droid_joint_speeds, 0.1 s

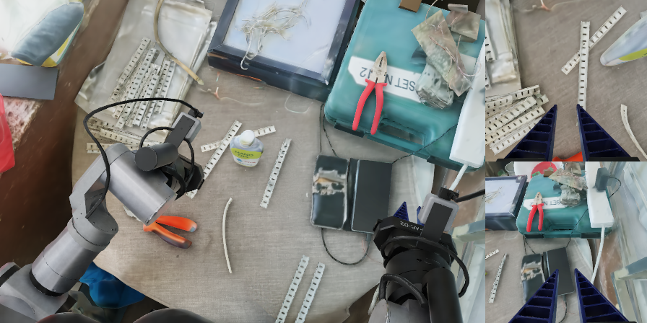R joints -5 -4 -4 -141 -9 89 -92, 409 -226 226, 77 7 -64, 9 -100 0, 24. L joints -7 15 -12 -119 8 90 75, 357 187 70, 42 -5 -91, -10 -100 1, 29. Camera 182 -12 1037, 23 10 -97, 40 -92 0

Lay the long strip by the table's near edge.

[0.00, 0.00, 0.00, 0.00, 0.00, 0.00, 0.00, 0.76, -0.36, 0.26, -0.35, 0.37, 0.24, 0.13, -0.50, 0.73]
